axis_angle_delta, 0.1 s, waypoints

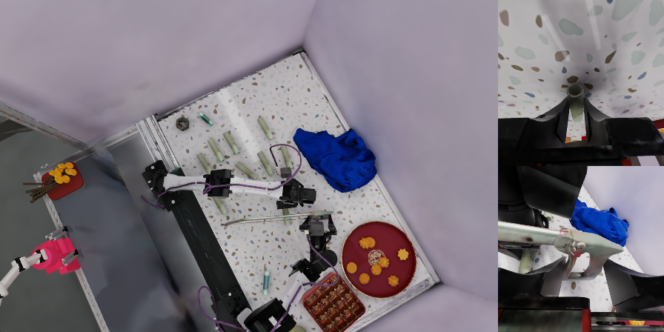R 458 -140 135, 59 78 -20, 79 -51 34, 71. L 380 -40 20, 1 1 -100, 91 -42 1, 25. Camera 219 -13 1434, 9 13 -99, 84 -54 0

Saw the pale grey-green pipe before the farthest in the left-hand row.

right position: 0.3 0.3 3.4; rotation: 0.24 -0.95 0.21 2.3; gripper: 3.0
left position: 0.1 0.4 1.9; rotation: -0.72 -0.51 0.47 1.4; gripper: 0.0
